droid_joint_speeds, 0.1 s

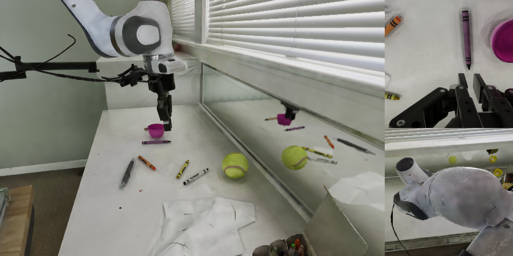R joints 24 14 -2 -126 -6 143 56, 531 204 62, 8 -4 -100, 47 88 0, 17. Camera 286 -483 344, 40 84 -37, 90 -43 0

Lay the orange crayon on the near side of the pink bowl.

[-0.01, -0.32, -0.07, -0.23, 0.04, -0.16, 0.57, 0.80]
